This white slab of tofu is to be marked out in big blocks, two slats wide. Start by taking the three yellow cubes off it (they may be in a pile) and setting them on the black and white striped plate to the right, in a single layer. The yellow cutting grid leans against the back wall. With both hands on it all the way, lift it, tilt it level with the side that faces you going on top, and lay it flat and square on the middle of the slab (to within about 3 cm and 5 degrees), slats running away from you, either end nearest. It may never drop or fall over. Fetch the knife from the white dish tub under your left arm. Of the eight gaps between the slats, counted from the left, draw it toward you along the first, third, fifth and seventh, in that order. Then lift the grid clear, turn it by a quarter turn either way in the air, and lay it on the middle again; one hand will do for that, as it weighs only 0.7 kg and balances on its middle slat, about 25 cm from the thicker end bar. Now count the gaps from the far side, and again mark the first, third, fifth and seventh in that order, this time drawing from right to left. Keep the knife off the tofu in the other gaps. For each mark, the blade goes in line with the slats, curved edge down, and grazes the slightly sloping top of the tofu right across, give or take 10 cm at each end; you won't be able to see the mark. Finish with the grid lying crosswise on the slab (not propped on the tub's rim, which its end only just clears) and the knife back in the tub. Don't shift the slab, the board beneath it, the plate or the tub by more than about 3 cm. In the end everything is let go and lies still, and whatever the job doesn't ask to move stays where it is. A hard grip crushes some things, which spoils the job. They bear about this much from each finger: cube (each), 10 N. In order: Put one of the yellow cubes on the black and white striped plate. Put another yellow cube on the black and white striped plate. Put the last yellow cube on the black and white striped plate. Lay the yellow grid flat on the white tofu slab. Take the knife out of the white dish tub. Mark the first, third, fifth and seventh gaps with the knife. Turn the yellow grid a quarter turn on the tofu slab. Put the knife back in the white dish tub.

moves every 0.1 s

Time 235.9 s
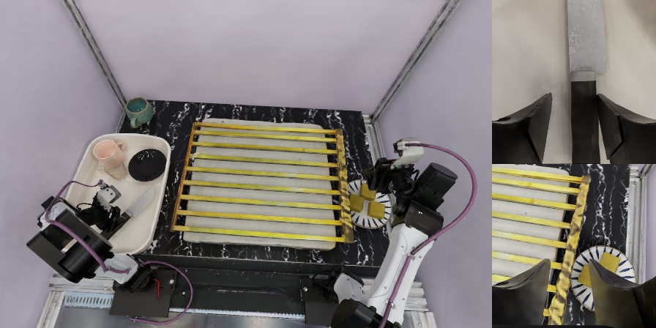C560 R596672348489543590599500512043 L390734334545569556577502436053

L503439496
L506434494
L509432493497500498500
L511434491497500497500
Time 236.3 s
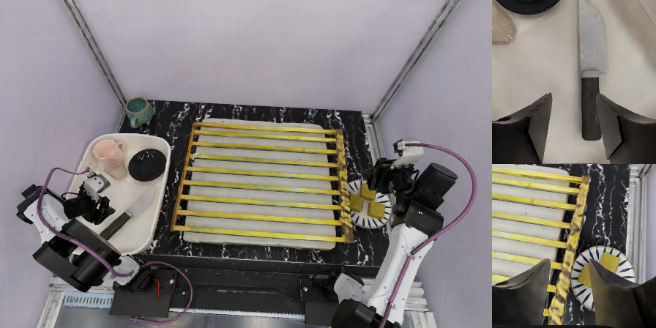C560 R596672348489543590599500512043 L388715336543570558577506436053

L512437490496499496500
L514447490496500496500
L513455490496500496500
L513468490496500496500
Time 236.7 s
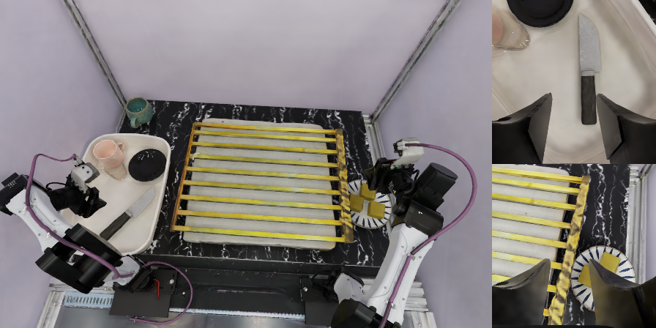C560 R596672348489543590599500512043 L388699335543570558577505436053

L512476491497500497500
L510486493497500497500
L508492494498500498500
L505494496
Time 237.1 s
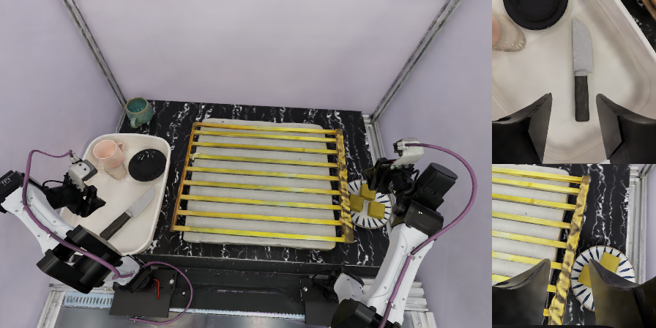C560 R596672348489543590599500512043 L390696334545570556577502436053

L504495497
L503495497
L503495498
L502496498
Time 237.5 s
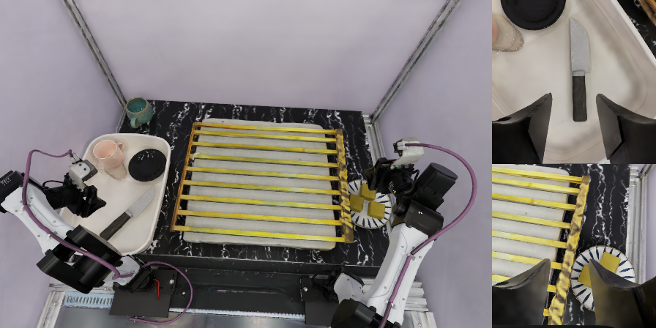C560 R596672348489543590599500512043 L390695334545570556577501436053

L501496499
L501497499
L501498499
hold
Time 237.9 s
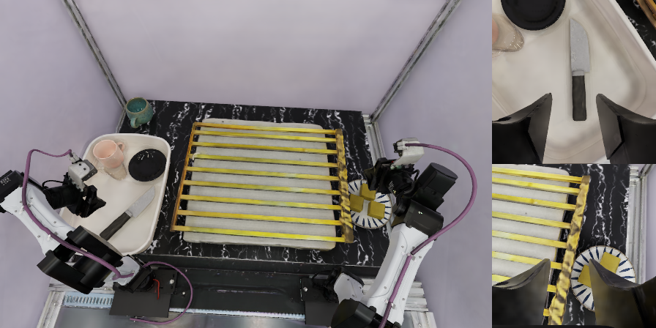C560 R596672348489543590599500512043 L390694333545570556577502436053

hold
hold
hold
hold
